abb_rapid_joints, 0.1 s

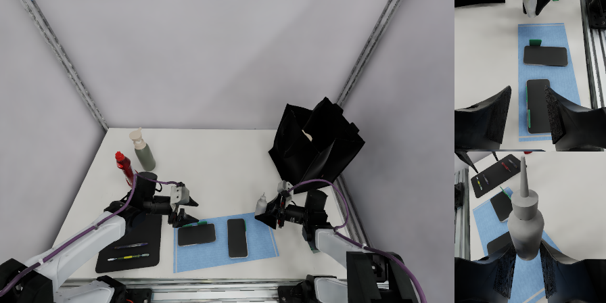R joints -2 76 19 29 -70 -9, 250 -155 109, 33 93 -16, 88 -37 -29, 34. L joints -22 75 40 -5 56 34, 239 67 149, 9 -93 -34, -100 -9 1, 49. Camera -49 -19 842, 62 -3 -79, -2 -100 2
T_ROB_R: MoveAbsJ [-1.6,76.3,18.8,29.3,-69.5,-9.3], vmax, fine, tool0;
T_ROB_R: g_MoveTo 33.5;
T_ROB_L: MoveAbsJ [-22.5,74.8,40.3,-5.1,55.8,33.7], vmax, fine, tool0;
T_ROB_L: g_MoveTo 49.1;

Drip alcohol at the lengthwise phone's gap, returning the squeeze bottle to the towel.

T_ROB_R: MoveAbsJ [1.2,69.6,23.0,10.5,-62.9,1.1], vmax, fine, tool0;
T_ROB_R: g_MoveTo 0.0;
T_ROB_L: g_MoveTo 49.6;
